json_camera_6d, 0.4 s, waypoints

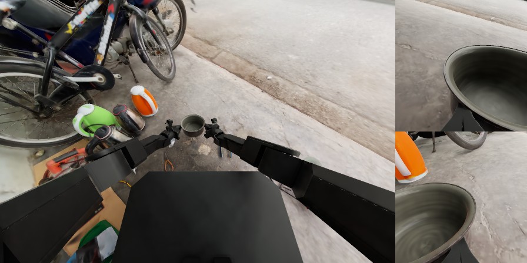R 47 -46 755, -56 -56 62, 83 -39 40, 0. L -112 -37 757, 57 -55 60, 82 38 -43, 0. Base. Camera 752, -1 -49 -87
{"right": {"position": [0.047, -0.046, 0.755], "rotation": [-0.012, -0.736, -0.677, 0.830, -0.385, 0.403], "gripper": 0.000}, "left": {"position": [-0.112, -0.037, 0.757], "rotation": [-0.006, -0.740, -0.673, 0.819, 0.382, -0.428], "gripper": 0.000}, "base": [0.000, 0.000, 0.000]}

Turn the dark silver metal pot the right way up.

{"right": {"position": [0.048, -0.037, 0.755], "rotation": [-0.025, -0.796, -0.605, 0.820, -0.363, 0.442], "gripper": 0.000}, "left": {"position": [-0.109, -0.030, 0.756], "rotation": [0.012, -0.801, -0.598, 0.805, 0.363, -0.470], "gripper": 0.000}, "base": [0.000, 0.000, 0.000]}
